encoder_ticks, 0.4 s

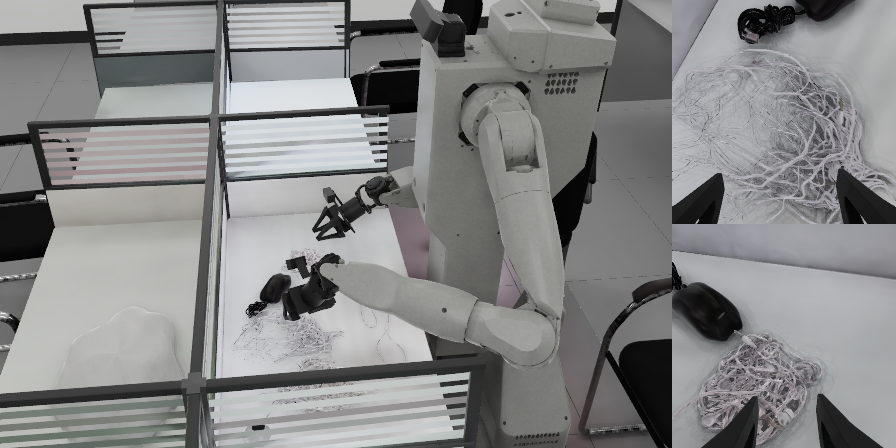R joints 36 -6 10 128 2 -32 1, 390 -126 85, 85 19 -49, 22 -98 0, 35. L joints -3 53 -17 -119 4 47 46, 463 232 111, 35 -41 -84, -87 -48 -13, 69. Camera 499 1588 1290, -8 -82 -56, -100 9 0
2453,1978,2160,3509,2065,1685,2057,35,2011,2647,1857,696,2089,2584,2567,69

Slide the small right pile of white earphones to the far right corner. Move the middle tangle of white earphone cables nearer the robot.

2456,1977,2161,3509,2068,1687,2056,36,2230,2697,1673,766,2014,2536,2778,70
